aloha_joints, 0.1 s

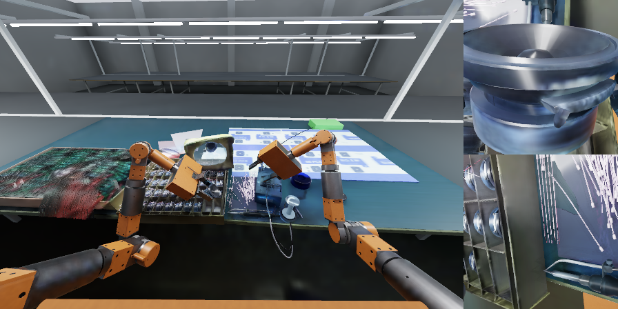R joints 152 -87 -92 -77 48 113 41, 560 -118 172, 22 64 -74, -13 -73 -67, 84. L joints -127 -100 105 -110 -52 118 35, 472 93 150, 0 -71 -71, -100 0 0, 59. Torso joints 33. Base. Camera 54 0 612, 83 0 -56, 0 -100 0
[-2.217, -1.737, 1.838, -1.919, -0.903, 2.057, 0.602, 0.67, 2.647, -1.521, -1.608, -1.337, 0.837, 1.970, 0.714, 0.95, 0.033, 0.000, 0.000, 0.000]

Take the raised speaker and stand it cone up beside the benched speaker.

[-2.217, -1.737, 1.838, -1.919, -0.903, 2.057, 0.602, 0.21, 2.659, -1.643, -1.759, -1.298, 0.943, 1.904, 0.793, 0.95, 0.033, 0.000, 0.000, -0.002]
